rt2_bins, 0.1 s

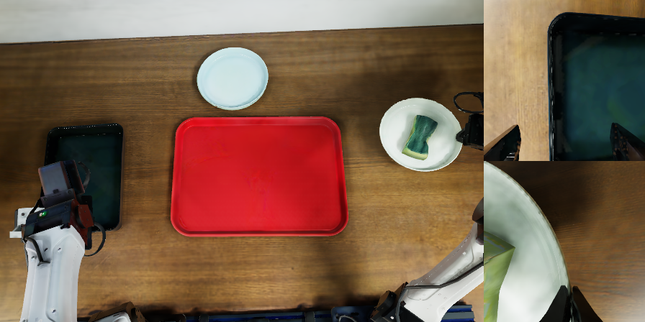R 386 -483 79, 33 17 -93, -16 -96 -23, 3. L 215 373 110, 18 41 -89, 98 2 21, 60. Camera 21 21 916, 37 0 -93, -4 -100 -2

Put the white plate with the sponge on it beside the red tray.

0 129 127 119 127 128 128 255 128 128 128 128 128 128 92
